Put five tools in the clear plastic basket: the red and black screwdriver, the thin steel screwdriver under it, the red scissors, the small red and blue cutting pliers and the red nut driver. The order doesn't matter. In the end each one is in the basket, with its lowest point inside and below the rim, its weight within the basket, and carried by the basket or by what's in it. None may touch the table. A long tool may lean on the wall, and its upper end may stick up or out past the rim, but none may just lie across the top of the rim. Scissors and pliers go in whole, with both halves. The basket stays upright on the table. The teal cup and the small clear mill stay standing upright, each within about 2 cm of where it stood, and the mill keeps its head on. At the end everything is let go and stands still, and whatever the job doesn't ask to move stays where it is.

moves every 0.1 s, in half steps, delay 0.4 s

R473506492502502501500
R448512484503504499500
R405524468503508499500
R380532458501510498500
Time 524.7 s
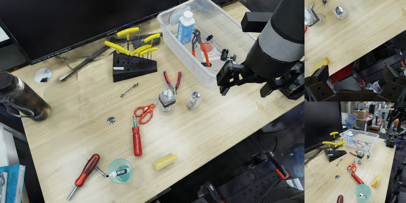C563 R551600309500600499600500495085

R360536451500514500493
R359536452498516499493
R359536452498518499490
R359536452500518500500
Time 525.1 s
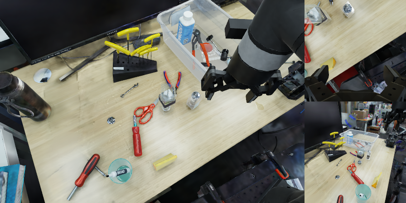C563 R536603304500600501600500490085

R359540452500520500492
R359542452500520500495
R361546453498520499491
R363548452500520500500
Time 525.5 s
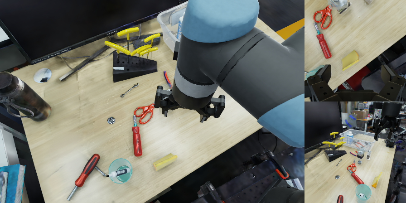C563 R510609296500600500598500480075

R365556453498520499492
R365560453500520500500
R369570455498518499493
R373576455500518500500
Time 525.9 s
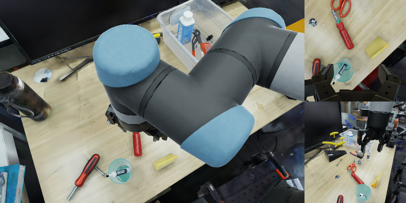C563 R481618286499600500594501465065

R384592460499516497494
R392602462501516498500
R421618471499512497500
R444626478500510500500
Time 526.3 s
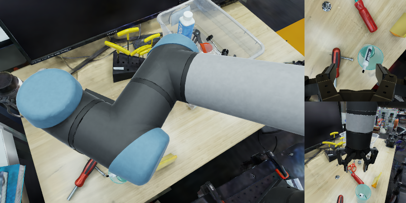C563 R457631278499600500589501454058

R474610490
R492586494
R504546497
R506524496
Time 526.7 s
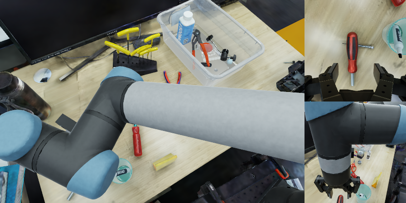C563 R443648274500600500586500448055

R504508497
R504508497
R504508497
R504508495
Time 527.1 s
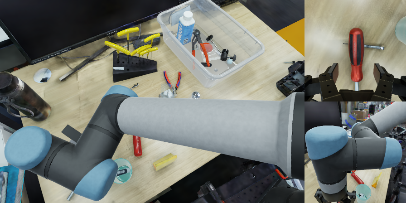C563 R441658274499600501585501447055

R504506497
R503504499
hold
hold
hold
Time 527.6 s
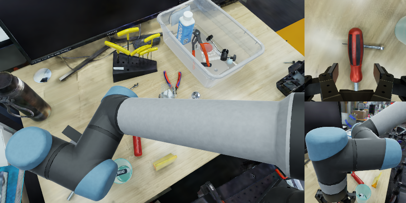C563 R442659273500600500585501447055

R498518499
R496536498500496500500
R496550498
R498550499
R499542497
R499534497
R499524497
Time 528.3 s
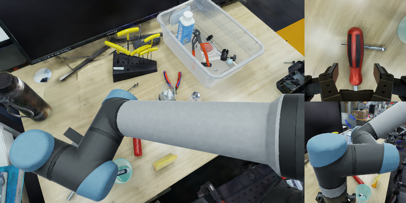C563 R442664273500600500586500449055

R498520499
R498510499500500500476
R500504500500500500476
R500500500500500500470
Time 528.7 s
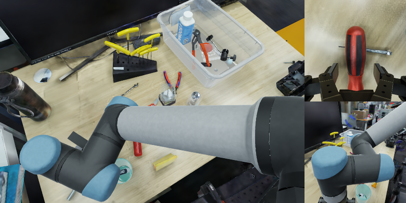C563 R441672273500600500586500449055

R500498500500500500485
R499494502500500500469
R499492502500500500472
R499476502500500500472
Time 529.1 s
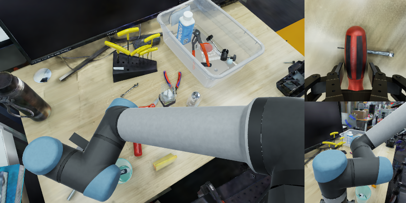C563 R442673273500600500586500449030

R497460501500500500472
R497422501
R495396502
R495396502
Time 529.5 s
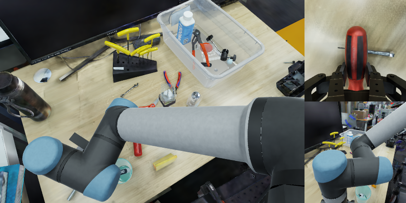C563 R442672273501600500586499449027

R495414502
R495450502
R495470502
R495486502
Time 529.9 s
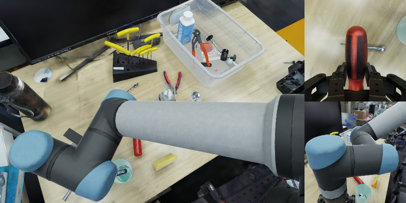C563 R442657273502600500586498449027

R495486502
R497486501
R497492501
R500494500
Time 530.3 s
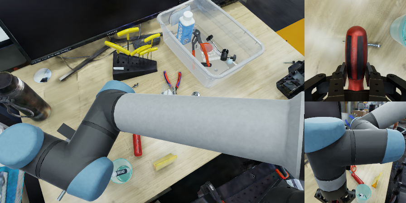C563 R442654273502600500586498449027

R498498499
hold
hold
hold
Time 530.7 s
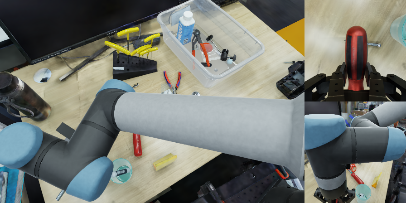C563 R441652273501600500586499449027

hold
R503474504
R505448507500498500490
R526414530499494502490
R543398554499492502490
R569408584500490500490
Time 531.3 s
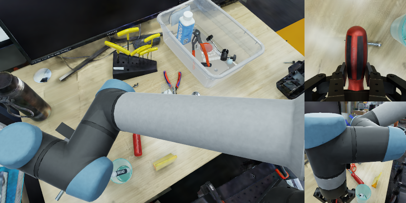C563 R442652273501600500586499449027

R582430597500490500490
R595458607500488500490
R598470611500488500490
R599486612500486500490
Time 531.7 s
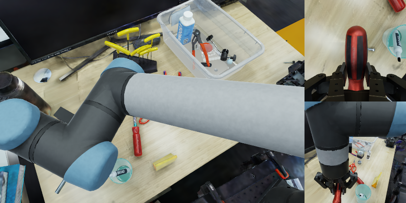C563 R448635281500600500588500453027

R599494612500486500490
R599498612500484500490
R597498613500484500490
R597500613500484500490
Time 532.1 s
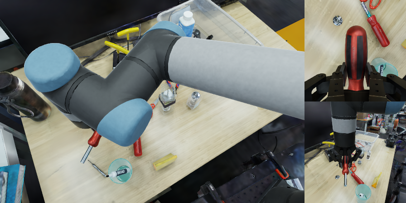C563 R468629304500600500592500461027

R599500612500484500490
R599500612500484500490
R599500612500482500490
R598500611500482500490
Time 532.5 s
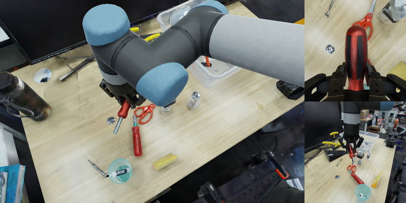C563 R483629322500600500595500470027

R599500612500484500490
R599500612500484500490
R599504614500484500490
R597504613498484499490
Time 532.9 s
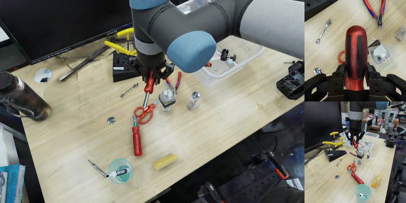C563 R501629343500600500598500481027

R597506613498486499490
R597512613498488499490
R598520611500488500490
R596540610500488500490
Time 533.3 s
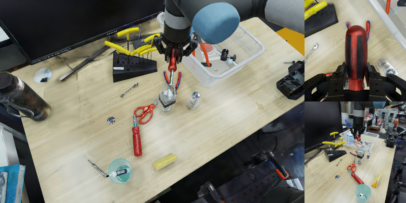C563 R519628363500600501600500491027

R593554607500488500490
R579584591498492499490
R569602579498494499490
R545618550
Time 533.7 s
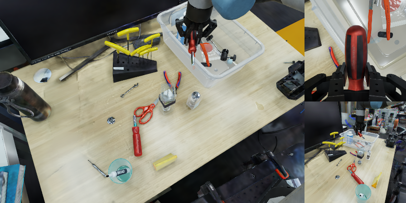C563 R536631384500600501600500499027

R527618531
R511606510
R505590503
R504564497
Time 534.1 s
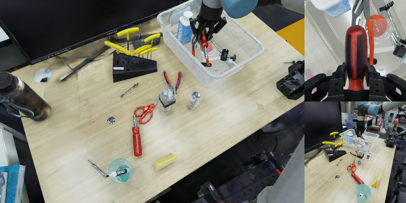C563 R549647399500600500600500503027

R504548497
R504528497497500501514
R504518497497500501513
R504510497497500501513
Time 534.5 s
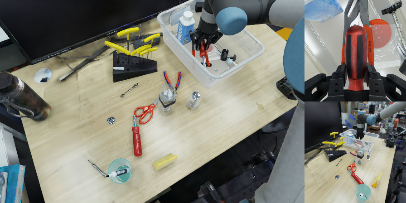C563 R550663400500600501600500503027

R501508498500500500507
R502508496
R501506498
hold
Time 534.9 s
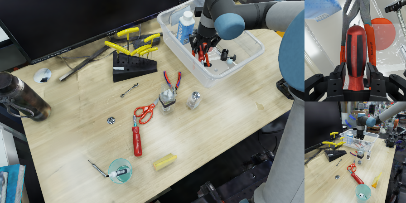C563 R550665400500600500600500503040

hold
hold
hold
R500474500
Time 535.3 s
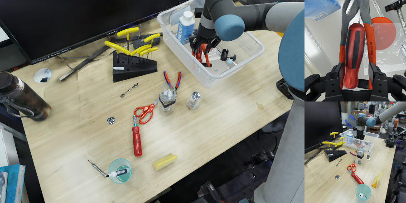C563 R550667400500600500600500503040

R500446500
R495398496
R491368491
R471358468500498500500
R454368447500494500500
R431396418502488501500
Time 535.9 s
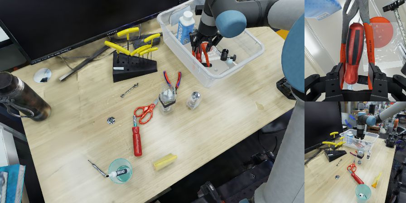C563 R550659399500600499600500503040

R420414404502484501500
R409444390502482501500
R408460387502482501500
R406480382502480501500
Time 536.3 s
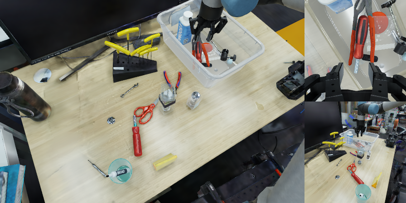C563 R543636391500600499600500507040

R405486384502478501500
R406492382502476501500
R406492382502474501500
R406494382502474501500
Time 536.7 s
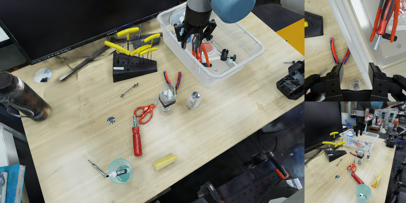C563 R524629367500600499598500520040

R405494384500474500500
R406494382500474500500
R406494382502472501500
R407494380502472501500
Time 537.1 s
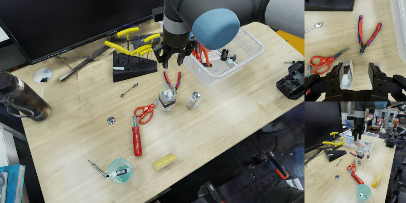C563 R509629349500600499594500534040

R406494382502474501500
R408494383500474500504
R408496383500474500500
R408502383500476500505
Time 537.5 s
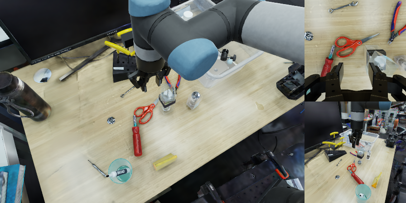C563 R492629327500600499587500550040

R406506382502476501500
R407518384502478501500
R408528387500478500500
R414556397500482500500
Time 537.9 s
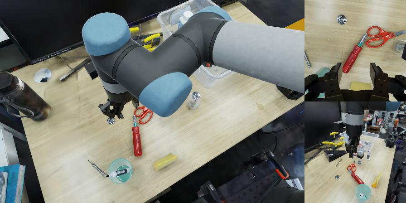C563 R473629303500600499576500565044

R421576405500482500500
R443602433502486501500
R463616456500490500500
R484602481
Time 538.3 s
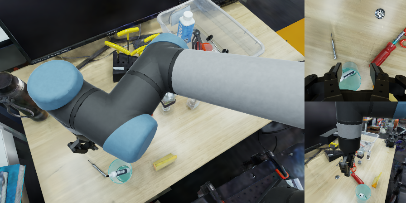C563 R457636283500600499567500574045

R495578491
R501538498
R501518498
hold
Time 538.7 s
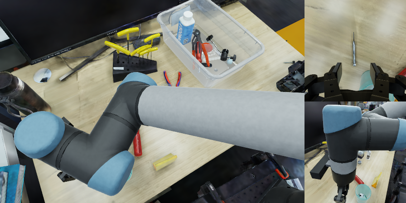C563 R450654276500600499563500578045

hold
hold
hold
R497518501500498500500
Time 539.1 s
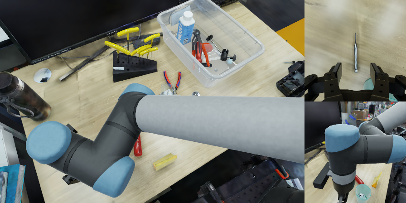C563 R450659276500600499563500578045

R496538503
R496552503
R499554502500498500500
R500546500
R500540500
R502528501
R502522501
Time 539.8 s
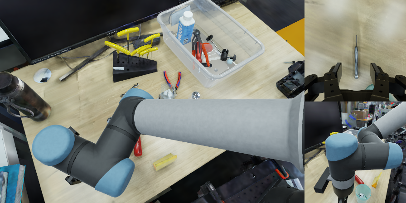C563 R450666276500600500562501579045

R502510501500500500480
R500504500500500500480
R500500500500500500467
R499500502500500500482
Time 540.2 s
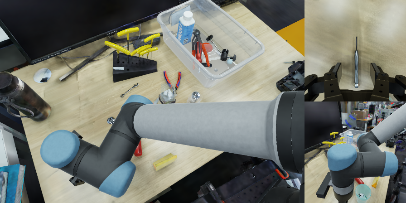C563 R450672276500600500561501579045

R499500502500500500480
R499500502500500500493
R499500502500500500490
R499500502500500500493
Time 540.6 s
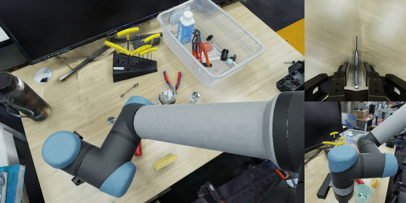C563 R450673276500600500561501579011

R499480502500500500493
R500460500500500500493
R500420500
R499396502
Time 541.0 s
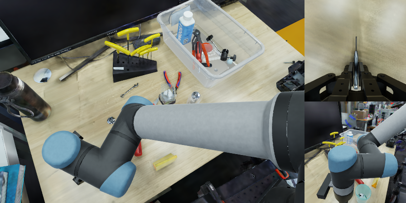C563 R450673276500600499561500579007

R496396503
R496416503
R497452501
R497474501
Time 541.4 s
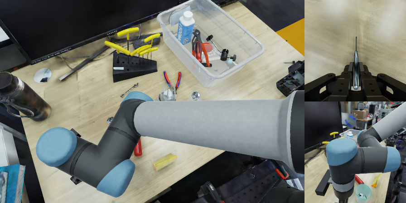C563 R450660276501600499561500579007

R497490501
R497490501
R500490500
R500490500
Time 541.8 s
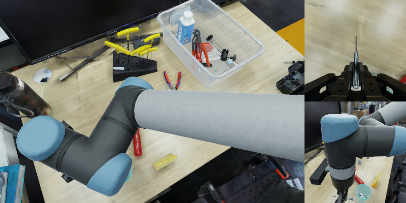C563 R450653276500600499561500579007

R500494500
R500498500
hold
R503472504
R506446505
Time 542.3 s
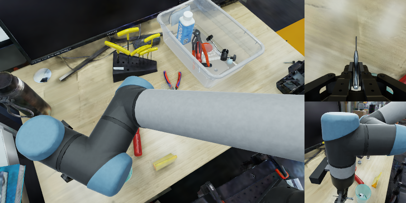C563 R450652276500600499561500579007

R529412527
R549398546
R578408573
R593432584
R605460595
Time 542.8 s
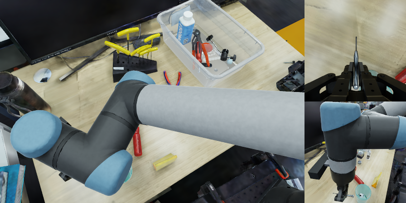C563 R453641279500600499561500579007

R608474594
R612490596
R614496596
R613500598
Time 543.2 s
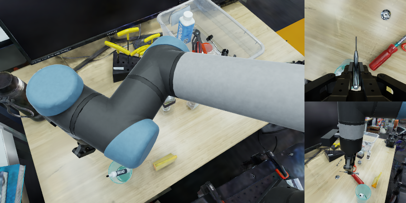C563 R470629294500600500561501579007

R611500597
R611502597
R611502597
R611502597
